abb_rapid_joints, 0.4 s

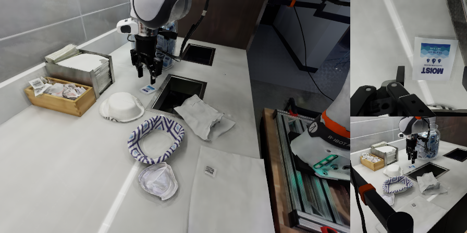R joints 10 28 -14 -105 10 133 -81, 643 -36 50, 0 0 -100, -94 33 0, 64. Camera 380 499 396, 17 -72 -67, -94 -32 10
MoveAbsJ [9.9,27.9,-14.5,-105.2,10.0,133.0,-80.8], vmax, fine, tool0;
g_MoveTo 64.1;

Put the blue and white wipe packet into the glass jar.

MoveAbsJ [10.8,29.3,-14.5,-106.1,10.3,135.0,-77.9], vmax, fine, tool0;
g_MoveTo 63.6;
